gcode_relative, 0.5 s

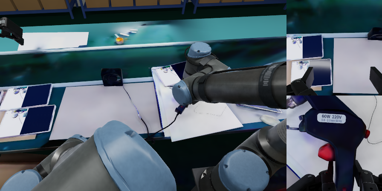R 373 -258 75, 0 0 -100, -62 -79 0, 33. L 378 368 445, 50 2 -86, 0 -100 -2, 87. Camera -120 -7 727, 65 -6 -75, -10 -100 0

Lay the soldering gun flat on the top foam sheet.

T1 G91 G1 X-0.1 Y-0.2 Z-16.0 A0.0 B0.0 C0.1 S9.8
T2 G91 G1 X0.0 Y0.0 Z0.0 A0.0 B0.0 C0.0 S87.6
